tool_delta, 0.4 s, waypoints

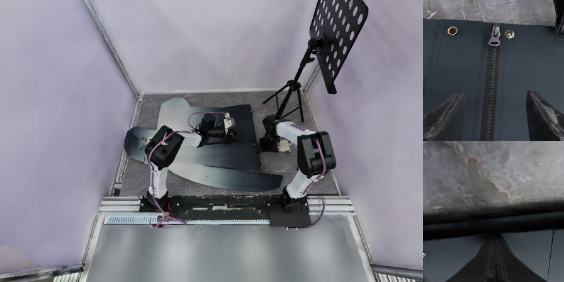R 230 916 453, -4 100 -2, -10 -3 -99, 0. L 106 851 513, 96 24 10, 10 -2 -99, 39. Camera 944, -3 87 50, 100 3 0

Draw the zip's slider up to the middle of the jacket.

R508503504499504501500 L474495559493498500487
